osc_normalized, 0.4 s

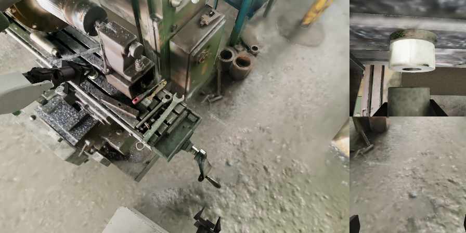R 440 -264 -367, 93 -3 -37, -3 -100 2, 89. L 650 536 67, 78 -3 -63, 3 100 -1, 33. Base. Camera 383 -69 820, 33 20 -92, 52 -86 0

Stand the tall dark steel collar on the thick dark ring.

[0.000, 0.000, 0.000, 0.000, 0.000, 0.000, -0.98, 0.007, 0.007, 0.001, 0.005, -0.001, -0.003, 1.00, 0.000, 0.000, 0.000]
